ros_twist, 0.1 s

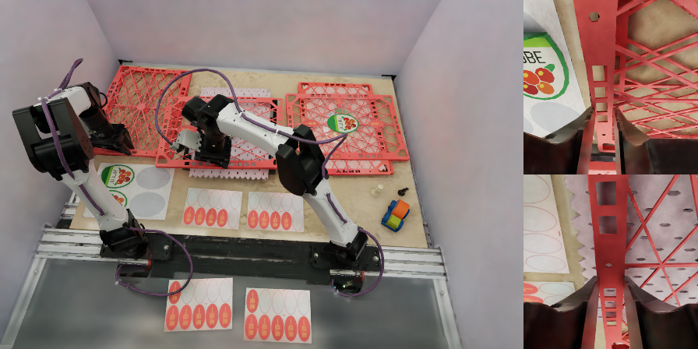R 266 74 77, -1 16 -99, 100 4 -1, 25. L 314 406 42, -2 -1 -100, 100 -4 -2, 20. Camera -180 -47 867, 46 0 -89, 5 -100 2

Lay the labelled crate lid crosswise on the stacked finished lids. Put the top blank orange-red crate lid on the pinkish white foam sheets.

right_twist: {linear: {x: 0.000, y: 0.003, z: -0.014}, angular: {x: -0.05, y: 0.04, z: 0.00}}
right_gripper: {position: 0.008}
left_twist: {linear: {x: -0.008, y: 0.001, z: -0.008}, angular: {x: -0.02, y: 0.03, z: -0.01}}
left_gripper: {position: 0.006}
